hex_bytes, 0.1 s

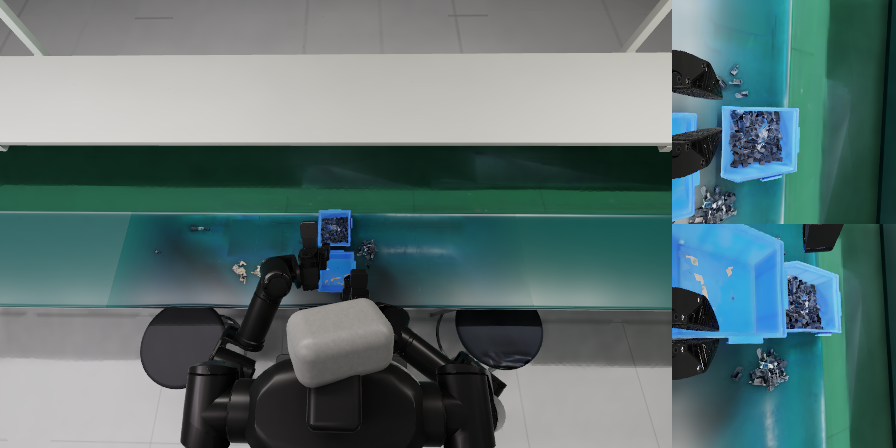R 31 1208 348, -3 70 71, 100 5 -1, 5. L -84 1154 445, 4 77 63, 100 -5 -1, 28. Camera 1297, -2 91 41, 100 2 0

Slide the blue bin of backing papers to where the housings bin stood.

800800800800800800FFF7977FC7AD806837805B21
